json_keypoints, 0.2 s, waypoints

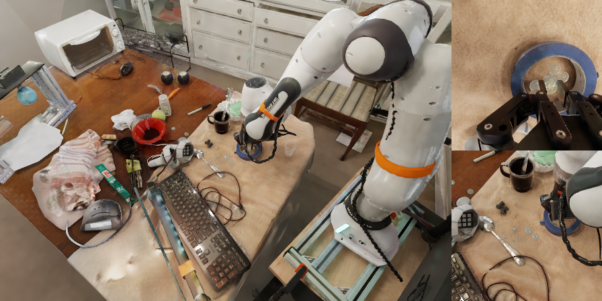R 479 38 25, -1 -1 -100, 57 82 -1, 19. Camera 37 560 888, 45 -40 -80, -66 -75 0
{"arm": {"points": [479.7, 38.5, 145.2, 468.0, 21.6, 25.4, 490.2, 53.5, 25.0]}}

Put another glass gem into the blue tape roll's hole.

{"arm": {"points": [480.8, 38.6, 147.1, 474.6, 29.5, 27.2, 486.0, 45.9, 27.0]}}
